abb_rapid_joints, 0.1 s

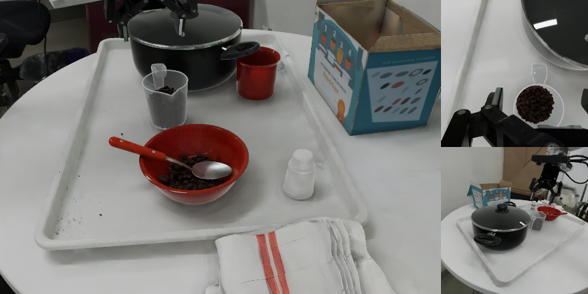R joints -12 26 6 -118 23 134 51, 552 2 159, -10 35 -93, 96 26 -1, 88. Camera 621 -675 442, 6 78 -62, 100 -7 0
MoveAbsJ [-12.1,25.8,5.9,-118.5,22.6,133.6,50.5], vmax, fine, tool0;
g_MoveTo 88.4;

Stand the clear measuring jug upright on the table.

MoveAbsJ [-12.0,27.6,5.8,-116.8,23.2,134.4,51.8], vmax, fine, tool0;
